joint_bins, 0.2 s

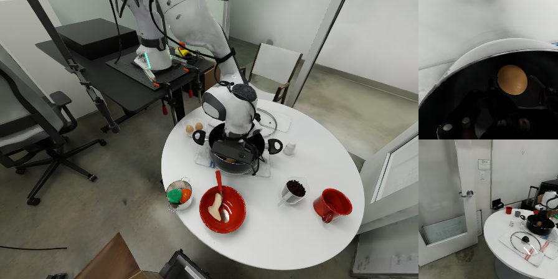R joints -31 65 14 -92 -23 152 -109, 607 -174 51, -2 3 -100, -97 -26 2, 45. Camera 775 -556 631, -40 53 -75, 79 61 1

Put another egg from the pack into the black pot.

128 128 128 128 128 127 128 161
